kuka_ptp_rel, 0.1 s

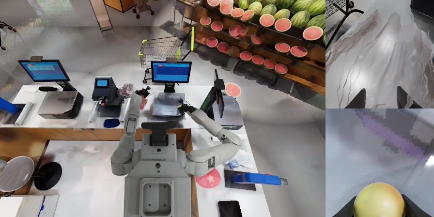R joints -37 -57 61 102 -64 -37 -6, 610 -200 172, 55 38 -75, 57 -82 0, 46. L joints 43 7 -10 -35 -28 8 46, 857 156 106, 55 -50 -67, -78 -60 -19, 33. Camera -111 -24 1471, 48 1 -88, 0 -100 -1

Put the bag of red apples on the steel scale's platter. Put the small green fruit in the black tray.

R: PTP_REL {A1 -0.06, A2 -0.69, A3 -0.43, A4 0.94, A5 -0.60, A6 -0.52, A7 -0.24}
R: GRIP(36.6)
L: PTP_REL {A1 -1.32, A2 0.31, A3 0.90, A4 -2.33, A5 1.16, A6 -0.67, A7 0.41}
L: GRIP(22.7)
